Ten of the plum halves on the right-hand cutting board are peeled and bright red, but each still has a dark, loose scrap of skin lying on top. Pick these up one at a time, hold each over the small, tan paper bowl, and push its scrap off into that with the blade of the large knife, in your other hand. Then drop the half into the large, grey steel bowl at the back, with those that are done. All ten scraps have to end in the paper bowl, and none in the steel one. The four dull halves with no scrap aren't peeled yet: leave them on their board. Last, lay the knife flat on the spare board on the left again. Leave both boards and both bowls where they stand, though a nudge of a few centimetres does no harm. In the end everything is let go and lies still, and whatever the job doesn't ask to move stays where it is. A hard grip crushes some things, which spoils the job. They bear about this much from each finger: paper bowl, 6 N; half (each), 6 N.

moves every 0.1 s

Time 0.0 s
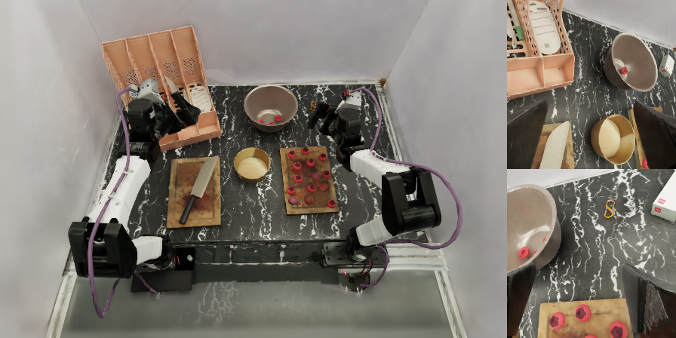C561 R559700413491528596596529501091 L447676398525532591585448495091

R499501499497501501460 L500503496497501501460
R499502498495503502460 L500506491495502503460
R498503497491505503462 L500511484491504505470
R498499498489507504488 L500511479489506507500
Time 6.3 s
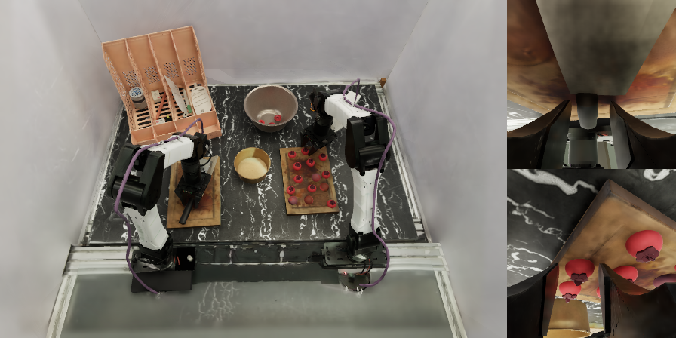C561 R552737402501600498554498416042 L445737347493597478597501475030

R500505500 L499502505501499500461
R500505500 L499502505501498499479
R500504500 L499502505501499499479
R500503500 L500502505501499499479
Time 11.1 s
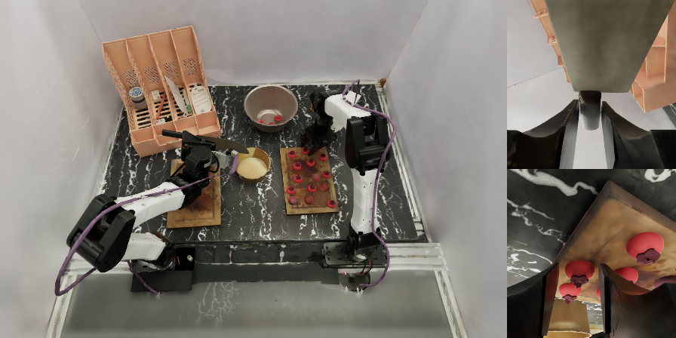C561 R552737402501600498554498416042 L445695389487525596480594473021

R500503499 L510467515521512498490
R500503499 L510466515521513498490
R500503499 L510465515522513499490
R500503499 L510463514522514499490
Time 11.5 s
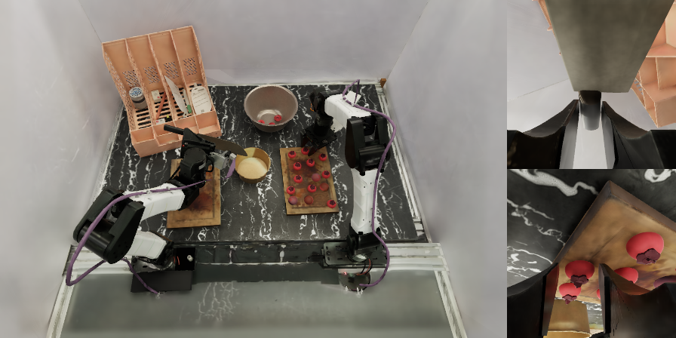C561 R552737402501600498554498416042 L446696393495519598472594481021

R500503499 L510462513523514499490
R500503499 L510461509521512497490
R500503499 L511460509522512497490
R501503499 L511459508522513497490
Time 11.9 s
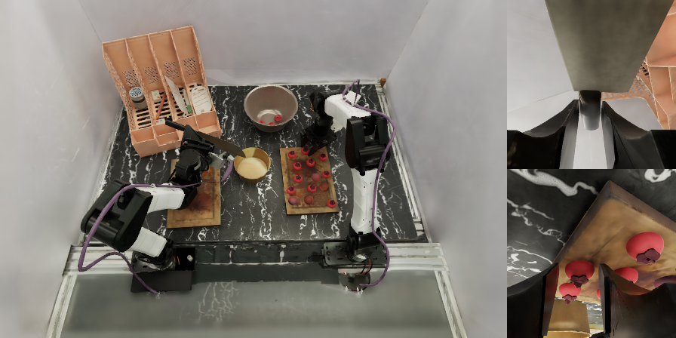C561 R552737402501600498554498416042 L446696396503512599467594490021

R500503499 L509461507521511497490
R500503499 L508462504519509496490
R500503499 L509461501517507495490
R500503499 L508461499516505494490
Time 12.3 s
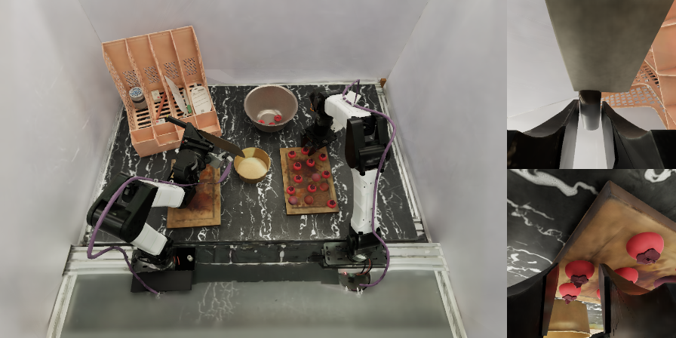C561 R552737402501600498554498416042 L447695398509508599465593496021

R500503499 L505463498515504494490
R500503499 L504465498514503494490
R500503499 L504467498513503494490
R500503499 L503469498512502494490
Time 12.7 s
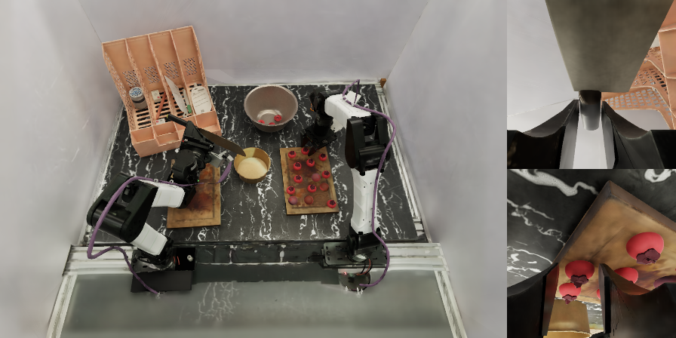C561 R552737402501600498554498416042 L448693398511504599466594500021

R500503499 L502473498510501495490
R500503499 L501477498509501495490
R500503499 L500481499507500496490
R500503499 L500487499505500497490
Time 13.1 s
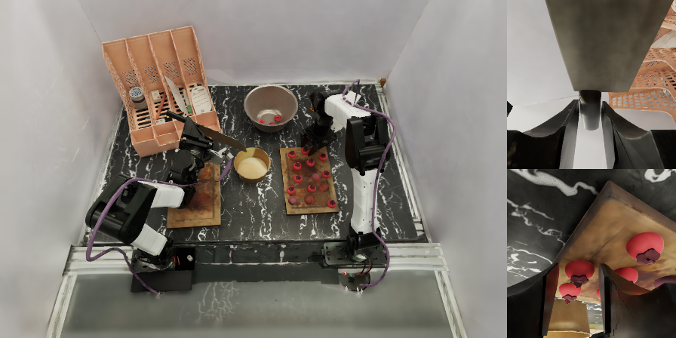C561 R552737402501600498554498416042 L448687397512496599469595508021

R500503499 L500495500
R500503499
R500503499
R500503499 L501502501
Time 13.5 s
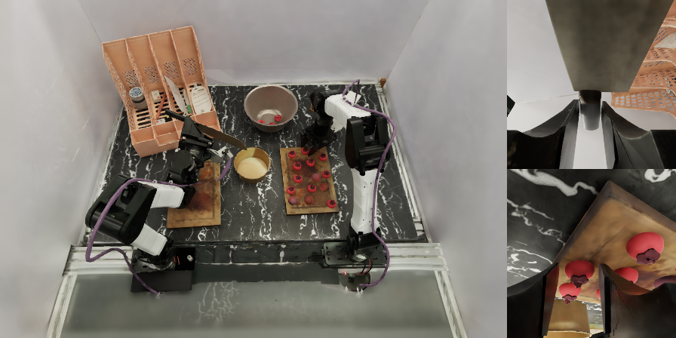C561 R552737402501600498554498416042 L448686397512494599470595510021

R500503499 L501502501
R500503499 L501502501
R500503499 L500502501
R500503499 L500502501
R500503499 L500502501
R500503499 L501502501
R500503499 L500502501
R500503499 L500502501
R500503499 L500502501
R500503499 L501502501
R500503499500500500495 L501501501
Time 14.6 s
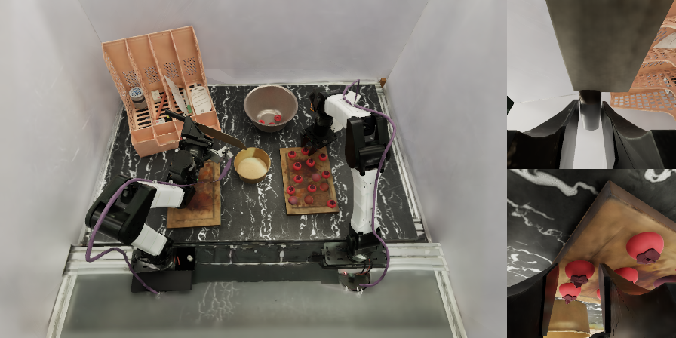C561 R551737402500600498554498416042 L448686397512494599470595509021

R500503499500500500495
R500503499500500500495
R501503498499500499495
R501503497499499499495
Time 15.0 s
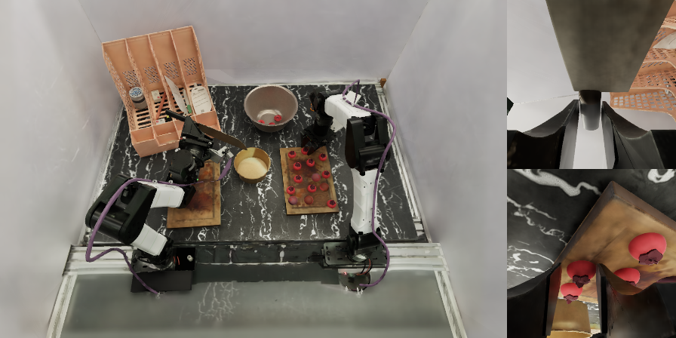C561 R551737402500600499554499416035 L448687397512495599470595509021

R502503497499499499495
R501503498499499499495
R501503498499500499495
R501503498499500499495
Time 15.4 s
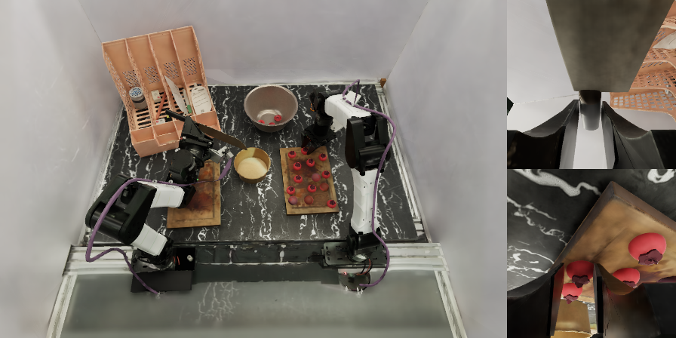C561 R551737402500600499554499416030 L448686398512495599470595509021

R501503498499500499495
R501503498499500499495
R501503498499500499495
R501503498499500499495
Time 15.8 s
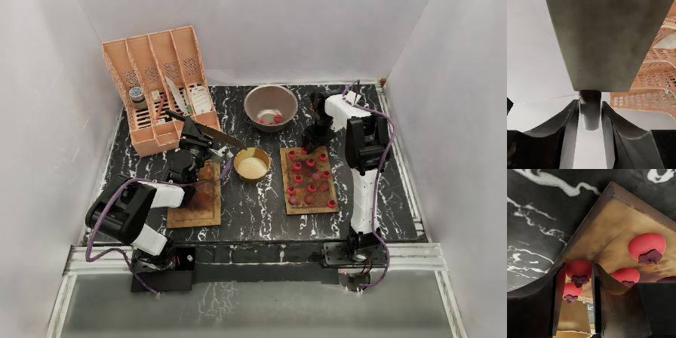C561 R551737402500600499554499416027 L448686398512495599470595509021

R501503498499499500495
R501502499499499500508
R500492498499501500500
R499480498499502500500
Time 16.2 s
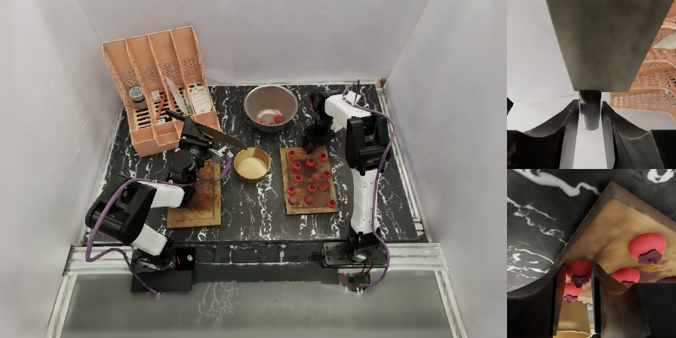C561 R551737402500600499554499416027 L448686398512495599470595509022

R492463496499505501500
R484446494499508501500
R468439493500511503500
R455439488500512505500
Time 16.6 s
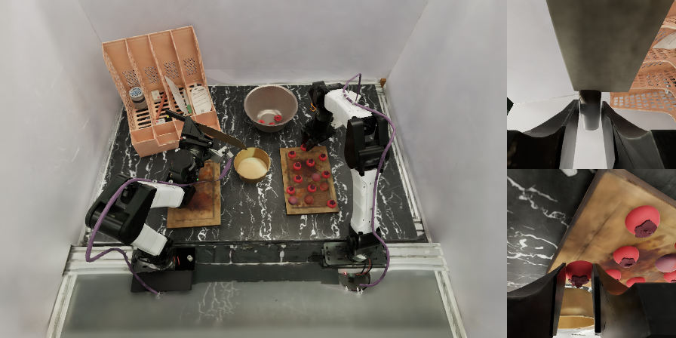C561 R549730402501600496548496413027 L448686398512495599470595509022

R446450481500512507500
R444457479499512508500
R454463484500511509500
R455468486500511509500
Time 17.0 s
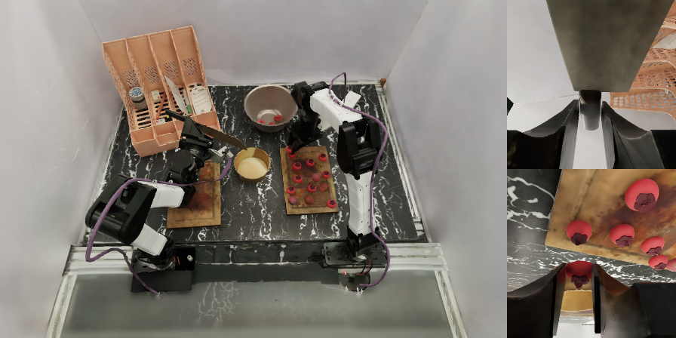C561 R535726396499600493542494409027 L448686398512495599470595509022

R453469488501511510500
R452470488502510510500
R446470487502509512500
R445470487502508513500
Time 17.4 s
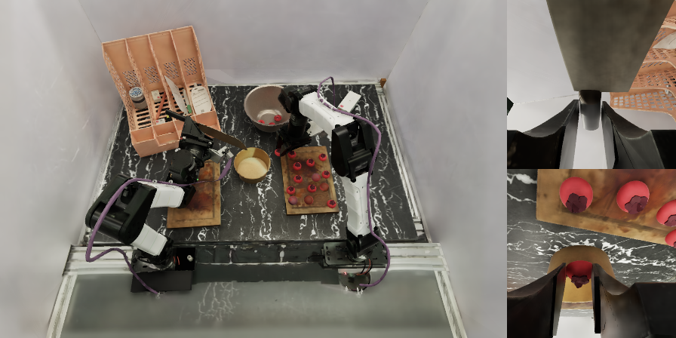C561 R524726392496600491536493407027 L448686398512495599470595509022

R445471489502508513500
R458471493502507512500
R460472495502506512500
R464472498502505512500
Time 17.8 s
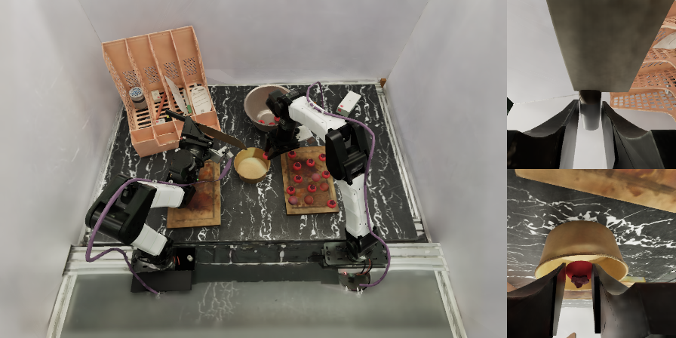C561 R514725388491599490532494405027 L448686398512495599470595509022

R463473498502504512500
R464473498502503512500
R465475497502502511500
R470477498502502510500
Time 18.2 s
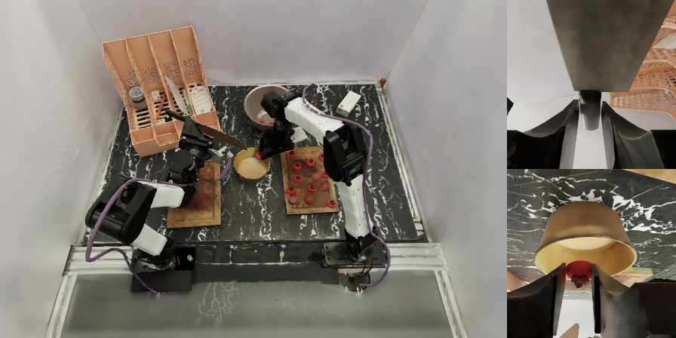C561 R508724387486599491530495405027 L448686398512495599470595509022

R473478499501502510500
R475479500501502510500
R475479500501501509500
R477480500501501509500
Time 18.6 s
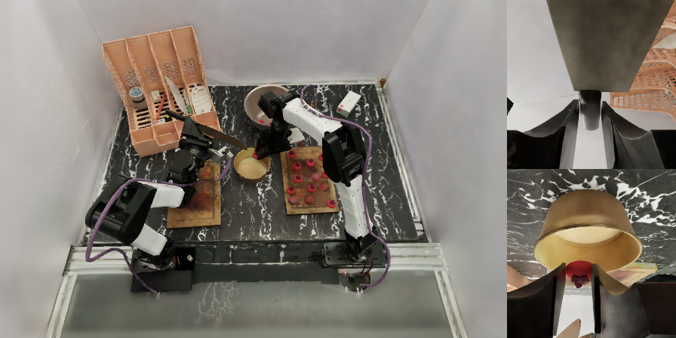C561 R505723387484598491528496404027 L448686398512495599470595509022

R481481499501500507500
R486483498501500506500
R488483499501500505500
R488483499501500505500
R488483499501500505500
R488483499501500505500
R488483499501500505500
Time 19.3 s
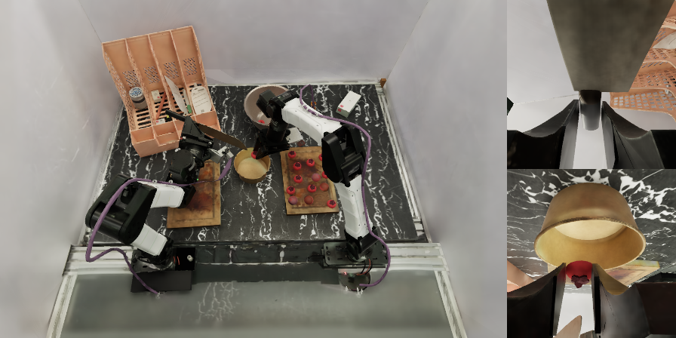C561 R504722387482598492528497404027 L448686398512495599470595509022

R489484498500500505500
R492487498500500504500
R497492497
R500495497
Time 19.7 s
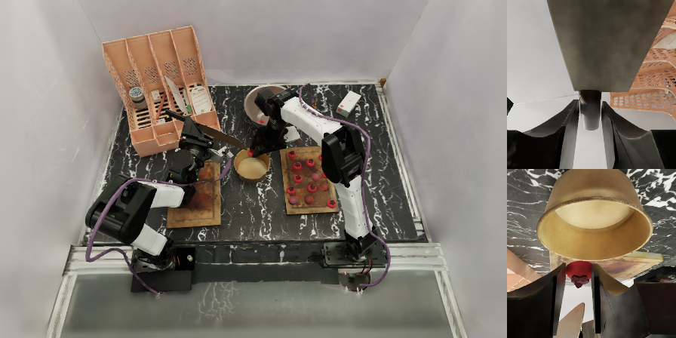C561 R501719387479597492529499404027 L448686398512495599470595509022

R501496498
R501496498
R501496499
R501496500
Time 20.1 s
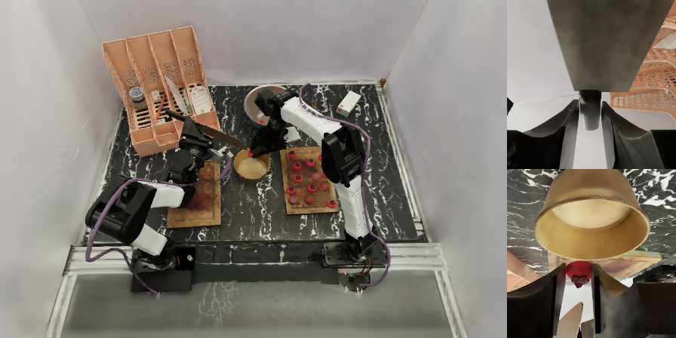C561 R501719387479597491528498404027 L448686398512495599470595509022

R501496500
R501497500
R501498500
hold
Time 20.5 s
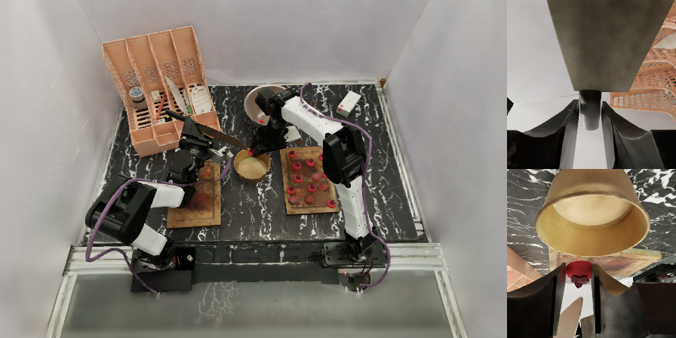C561 R501718387478597492528499404027 L448686398512495599470595509022

R501502500
R501503500
R501503500
R501503500
R501503500
R501503500
R501503500
R501503500
R497501497498499502500 L503501500499501500490
R494499495496499504500 L507501499499502500490
R491497493495499506500 L507501499
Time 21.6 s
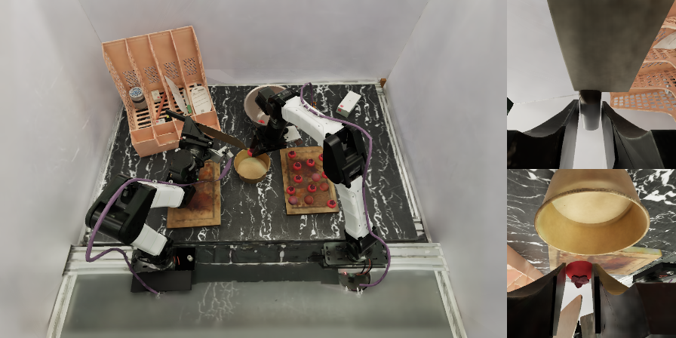C561 R500717386477597492529499404027 L448686397512494599470595509022

R490496492494499507500 L508502499499503500490
R490496491494499507500 L507502499
R489496491494499508500 L507502499
R489495491494499508500 L508502498
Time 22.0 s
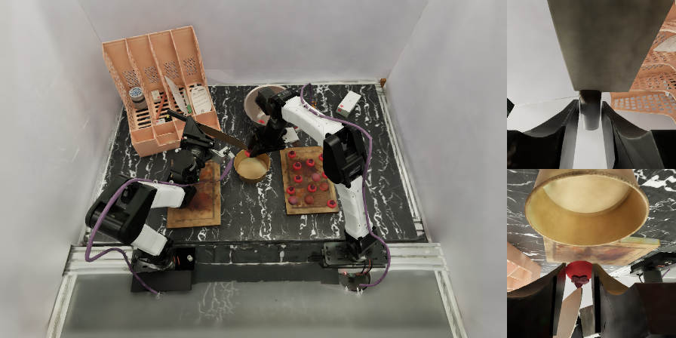C561 R498716384472595487529496404027 L450686397514494599470595509022

R489494491494499508500 L508502498499503500490
R488492492494499508500 L507502499
R488492492494499509500 L506502499
R487491491493499510500 L507502498
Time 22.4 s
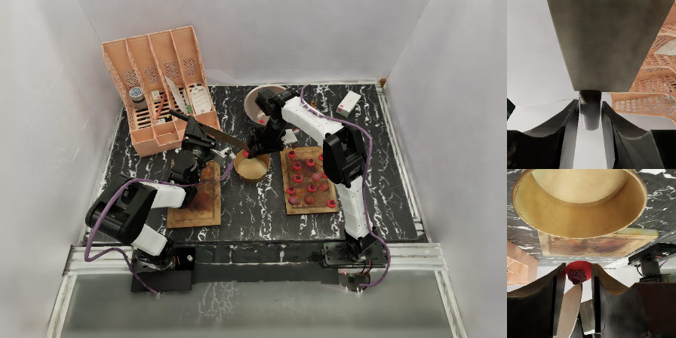C561 R496715383467593484530494405027 L451686397515494599470595510022

R486490491493499510500 L507503498499503501490
R489492493494499508500 L506504498
R491494495496499506500 L504504499
R500501502501500499500 L500504499499501501490
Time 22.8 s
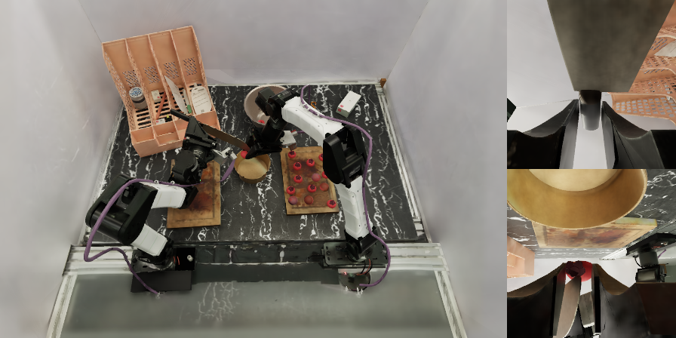C561 R495714381463591480530492405027 L452686397515494599471595510022

R506506506504500495500 L497504500499500501490
R508508507504500494500 L497503500
R510510510506500492500 L496503500499499501490
R512510510506500491500 L495504500
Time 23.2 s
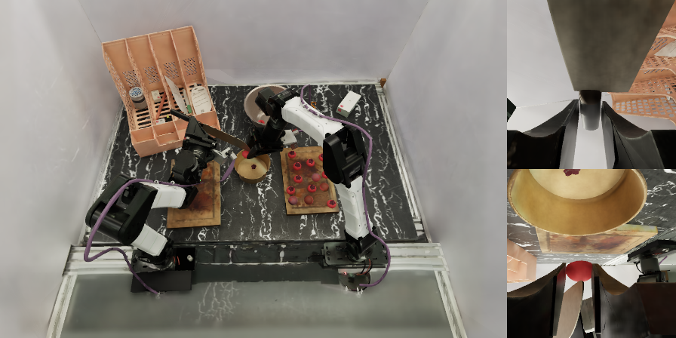C561 R496715383467593484530494405027 L452686397515494599471595510022

R512510511506500491500 L494503501
R509508509505500493500 L495503501
R508507508505500494500 L494503501499499501490
R508506508504500494500 L494503500499498501490
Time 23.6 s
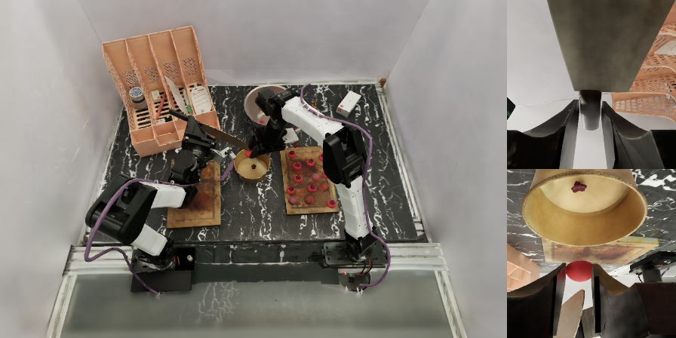C561 R499717384472595487529496404027 L451686397514494599470595510022

R509506509505501493500 L494502500
R510507509505501493500 L493502500
R508506508504500494500 L493502500
R505504505503500496500 L493502500
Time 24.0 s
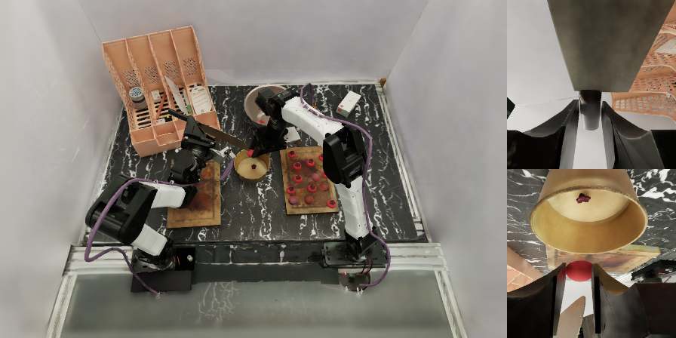C561 R500718386477597491529498404027 L450686397514494599470595510022

R503502504 L495502499
R502502503 L496502499
R501502502 L497502499
R501501502 L497502499
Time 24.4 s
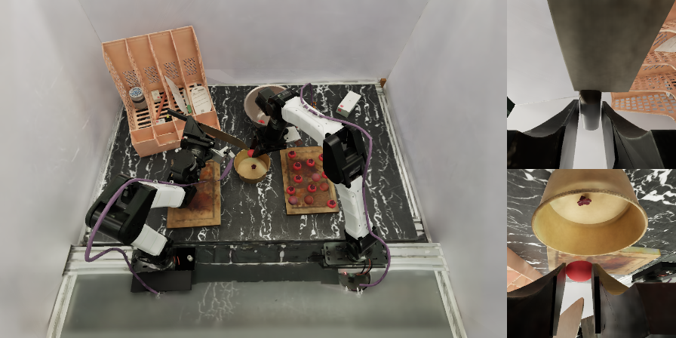C561 R501718386477597491528498404027 L450686397513494599470595510022

R501501502 L497502499
R501501502 L498502499
L499501498
L500501498
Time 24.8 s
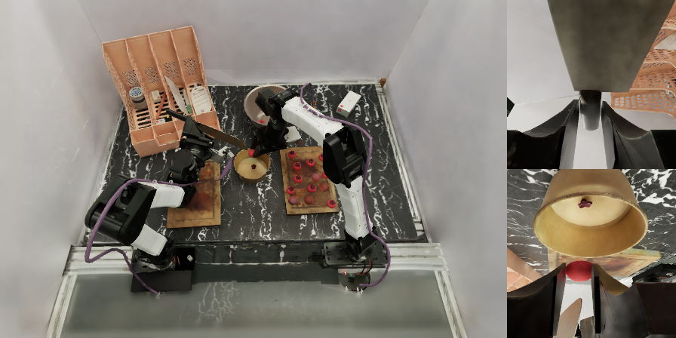C561 R501718386478597492528498404027 L449686398512494599470595509022

L500501498
L501503499
L501504499
L501504499
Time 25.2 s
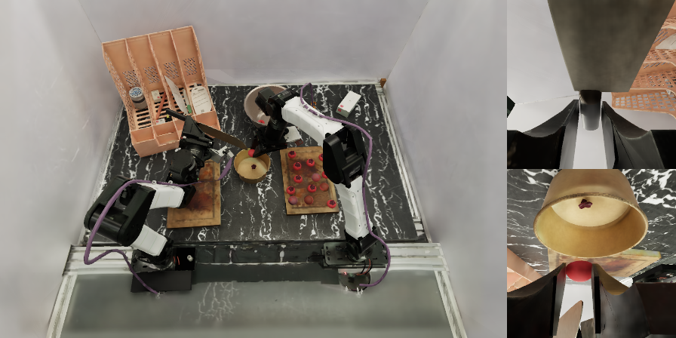C561 R501718386479597492528498404027 L449686397513494599470595509022

L500503499
L501502500
hold
hold
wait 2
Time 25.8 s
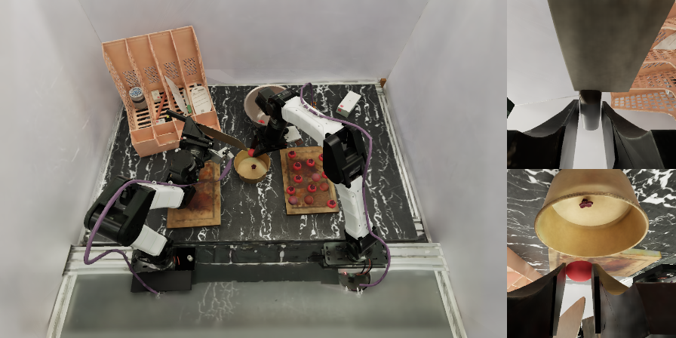C561 R501718387478597492528499404027 L449686397513495599470595509022

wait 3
R510497506501500501500
R520493511504499501500
R523484521511499501500
R524475529518498501500
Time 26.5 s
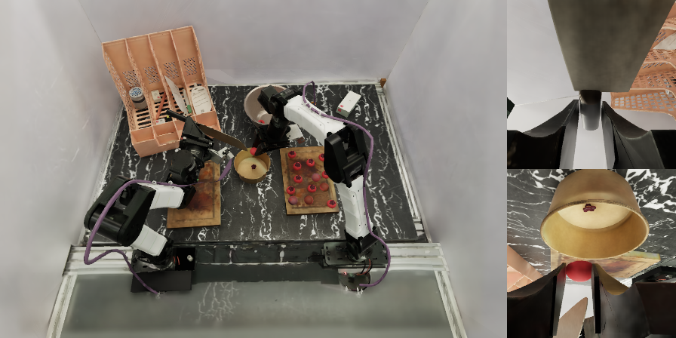C561 R504718389479598494529501404027 L449686397513495599470595509022

R518467533524498501500
R510461533528497501500
R506462535529497501500
R506466538529498500500
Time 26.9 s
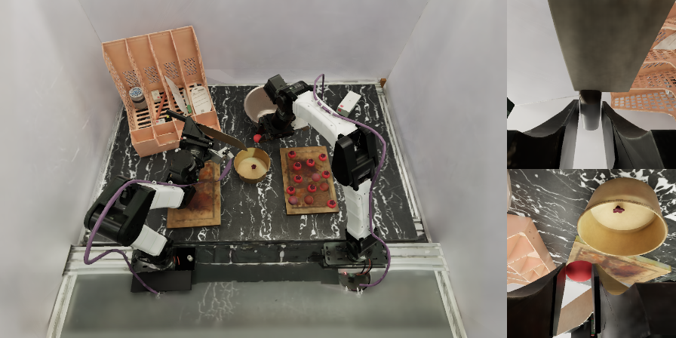C561 R506708397477596515532522408027 L449686397513495599469595509022

R509472544528498500500
R513474549527498500500
R514478545523499500500
R520480548520500501500
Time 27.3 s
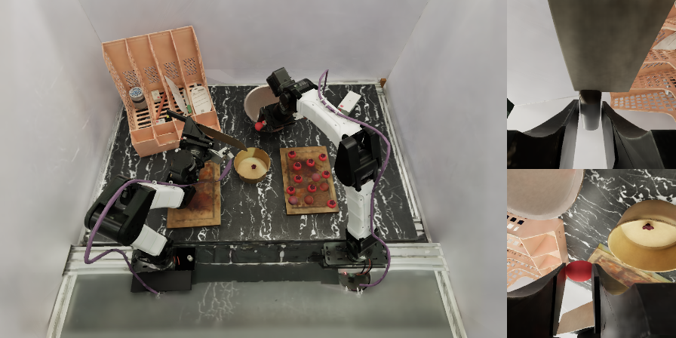C561 R508704407477592532534539414027 L449687397513495599469595509022

R523482551518500501500
R523483552517499501500
R523491556516499501500
R520503554514499500500
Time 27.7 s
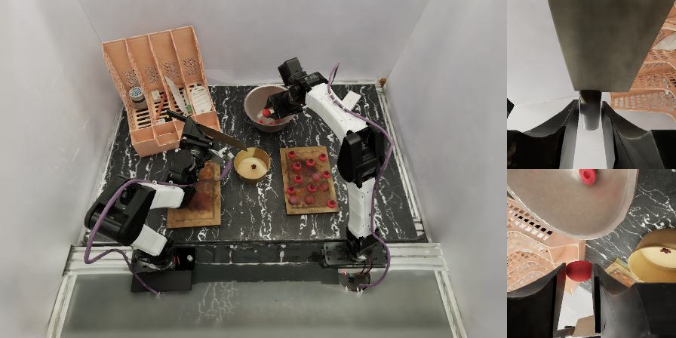C561 R514700419477587543533548419027 L449687397513495599469595509022

R517511550511498500500
R512508538509498501500
R507506532509498502500
R503504527509498502500
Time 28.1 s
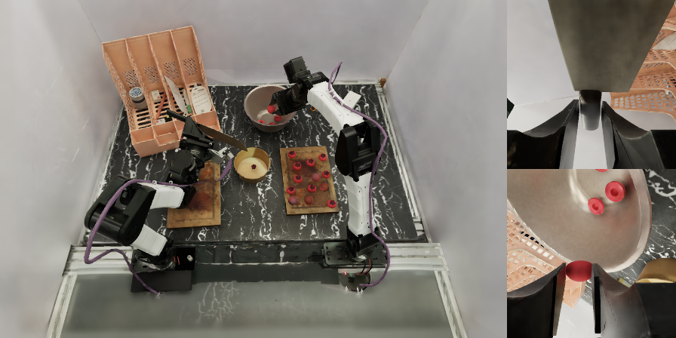C561 R518706428478586546534551421027 L449687397513495599469595509022

R500505526508498503500
R501510524507498502500
R503509523506499502500
R503504522507499503500
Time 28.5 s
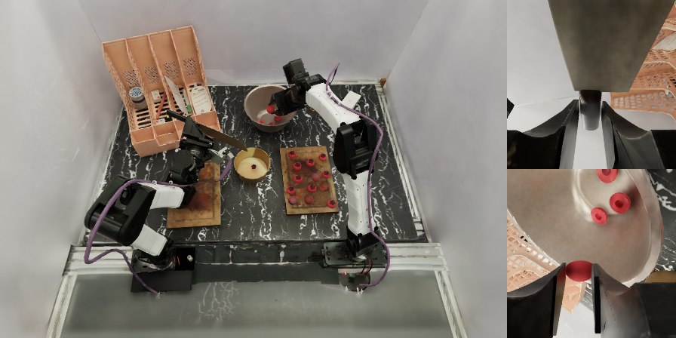C561 R518710431478586547536552422027 L449687397513495599469595509022

R503501520507499503500
R503501520506499503500
R503504518506499502500
R503504517505499502500
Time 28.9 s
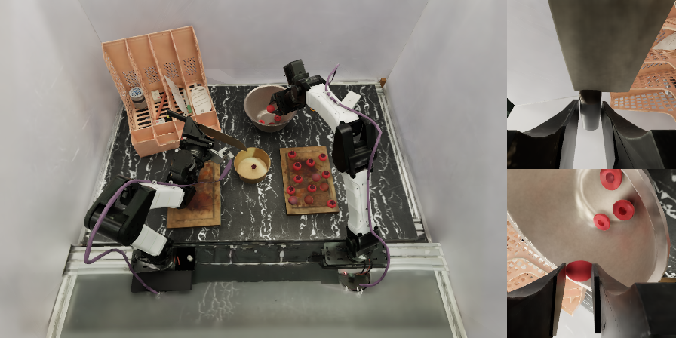C561 R518712433477585548536553423027 L449687397513495599469595509022

R503499515505500502515
R504496513505501502515
R504494512505501502512
R504494512505501502500
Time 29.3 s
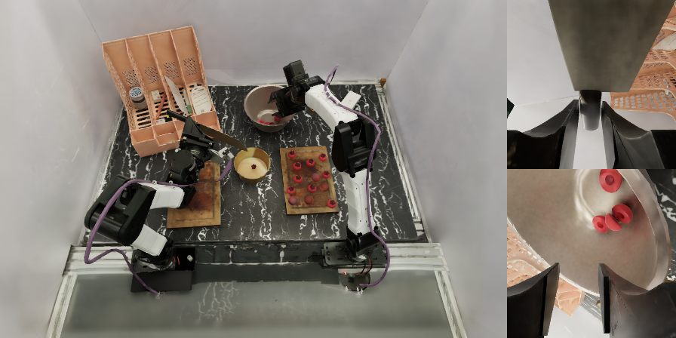C561 R518713433477585548536553423041 L449687397513495599469595509022

R503494512505501503500
R503494512505501503500
R503494512505501503500
R503495510504501502500
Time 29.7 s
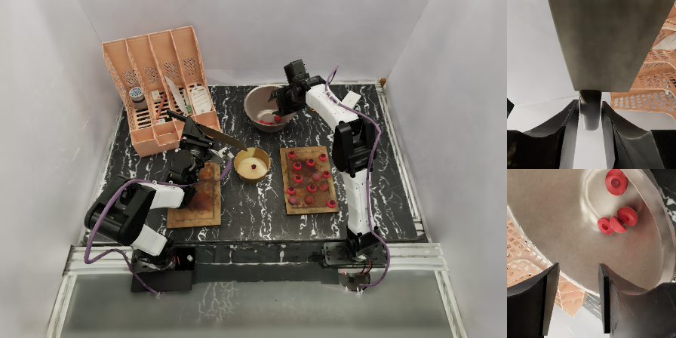C561 R519712435477583550535555424041 L449687397513495599469595509022

R502498506
R501500502
R500501500
R500502498
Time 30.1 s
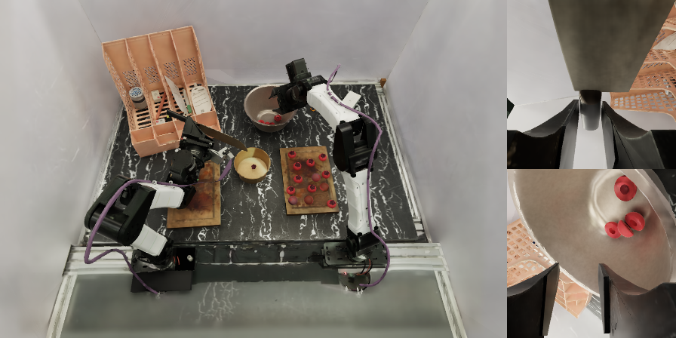C561 R519711437476582552534558425041 L449687397513495599469595509022

R500503497
R500503497
R500503497
R500501498
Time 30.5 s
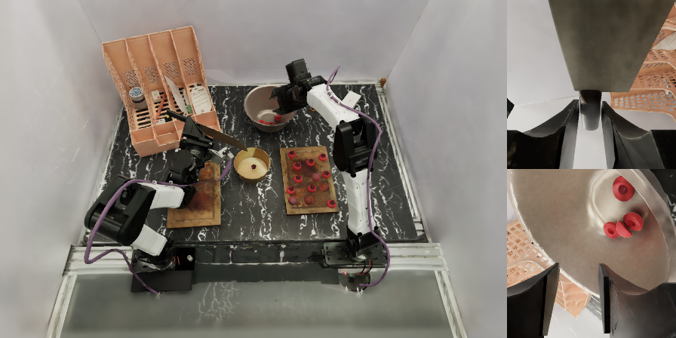C561 R519712437477582552534557425041 L449687397513495599469595509022

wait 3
R503492492498499499500
R507483486497499499500
R512474474495498497500
R517462466494498497500
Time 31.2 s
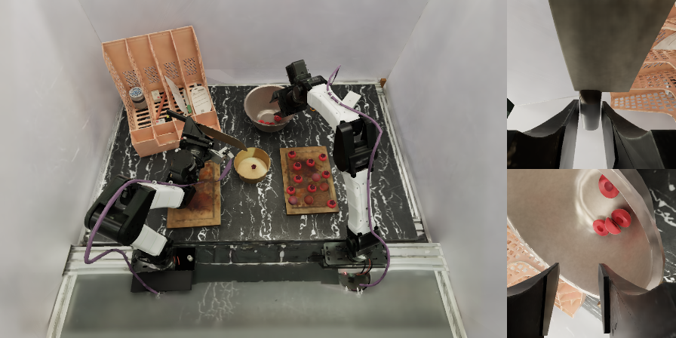C561 R520712433478585547536552422041 L449686397513495599469595509022

R522458459493497495500
R526460455491497494500
R521473464492497495500
R522489462489497494500
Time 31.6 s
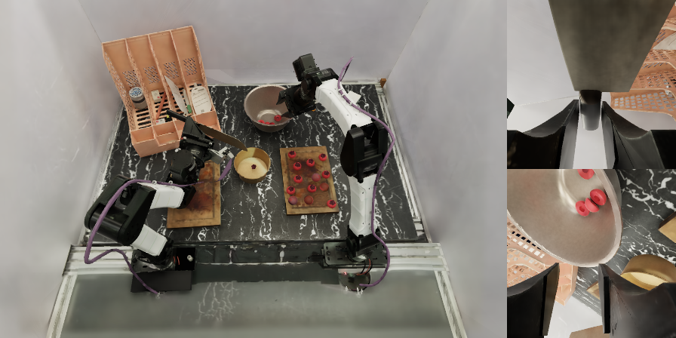C561 R526703423481589540539545420041 L449686397513495599469595509022

R522498460487496493500
R522499460488496493500
R524505457486496492500
R524511457485496491500
